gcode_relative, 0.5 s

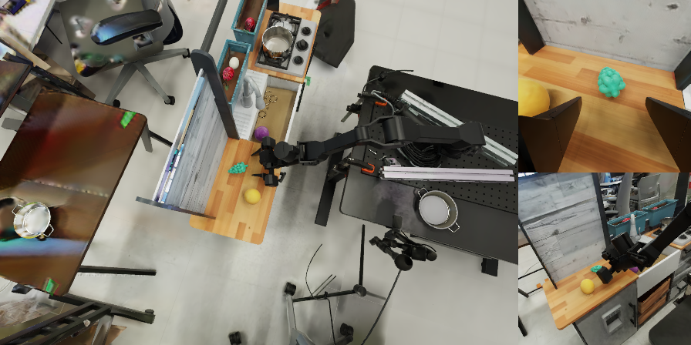R 624 225 52, 79 29 -55, 35 -94 1, 74. Camera 535 451 991, 6 -21 -98, -95 -30 0

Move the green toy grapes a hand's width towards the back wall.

G91 G1 X-14.7 Y-4.9 Z19.0 A0.4 B-0.1 C0.0 S85.6
